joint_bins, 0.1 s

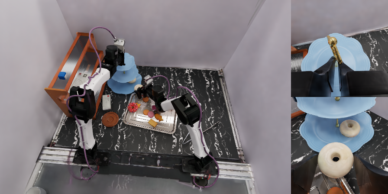R joints 36 133 73 53 -12 0, 473 78 77, 66 74 -13, 74 -67 -1, 69. L joints -11 113 95 -2 -1 0, 581 195 247, 93 -17 -33, -18 -98 0, 7. Camera -198 8 973, 56 2 -83, 7 -100 2

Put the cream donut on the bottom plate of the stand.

128 128 128 128 128 128 180 128 128 128 128 128 128 4
